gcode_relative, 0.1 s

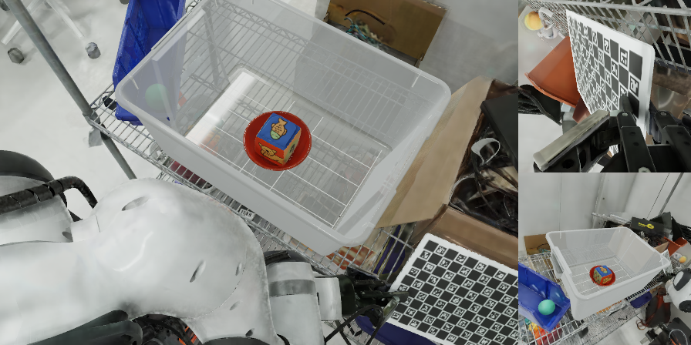R 571 -399 109, 62 -71 -33, 49 68 -54, 16. Camera 327 -255 903, 34 24 -91, 58 -81 0

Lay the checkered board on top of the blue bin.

G91 G1 X-8.5 Y5.7 Z10.9 A0.1 B-1.0 C-1.3 S0.3
